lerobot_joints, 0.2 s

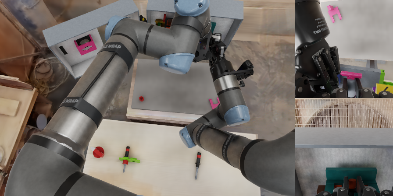R joints -56 -137 -107 65 69 88, 733 -111 1120, 97 22 1, 2 -1 -100, 17. L joints -107 -121 -73 -57 79 165, 689 -73 1128, 24 -28 -93, 10 96 -26, 15. Camera 247 80 1769, 35 5 -94, 5 -100 -3
{"right_j1.pos": -55.8, "right_j2.pos": -136.7, "right_j3.pos": -107.3, "right_j4.pos": 64.9, "right_j5.pos": 68.7, "right_j6.pos": 88.4, "right_grip.pos": 19, "left_j1.pos": -107.0, "left_j2.pos": -120.8, "left_j3.pos": -73.4, "left_j4.pos": -56.8, "left_j5.pos": 78.7, "left_j6.pos": 165.1, "left_grip.pos": 18}

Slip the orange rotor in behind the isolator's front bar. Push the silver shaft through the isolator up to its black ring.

{"right_j1.pos": -55.8, "right_j2.pos": -136.7, "right_j3.pos": -107.3, "right_j4.pos": 64.9, "right_j5.pos": 68.7, "right_j6.pos": 88.4, "right_grip.pos": 19, "left_j1.pos": -106.9, "left_j2.pos": -121.1, "left_j3.pos": -72.9, "left_j4.pos": -57.1, "left_j5.pos": 78.6, "left_j6.pos": 165.1, "left_grip.pos": 0}
